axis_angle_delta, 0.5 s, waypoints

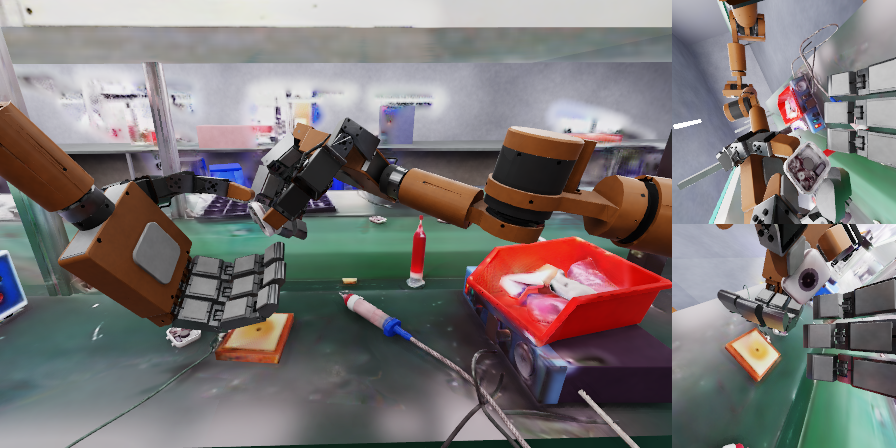R 504 91 211, -49 49 -72, -86 -18 47, 37, tips -135 -51 132, -144 -103 130, -111 -122 127, -89 -148 114. L 482 115 217, 2 -91 42, -35 -40 -85, 68, tips -131 54 133, -162 133 129, -136 159 128, -111 184 116. Base. Camera 72 1 364, 94 0 -35, 0 -100 0

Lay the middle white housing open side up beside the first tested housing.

right position: 0.0 0.0 0.0; gripper: 3.6; thumb: 0.0 0.1 0.1; index: 0.0 0.0 0.0; middle: 0.0 0.0 0.0
left position: -0.1 0.0 -0.1; rotation: 0.98 0.19 0.01 0.1; gripper: 4.3; thumb: 0.0 0.2 -0.2; index: 1.5 -1.4 -0.1; middle: 2.4 -2.4 -0.1; ring: 2.3 -2.4 0.0
base: 0.0 0.0 0.0
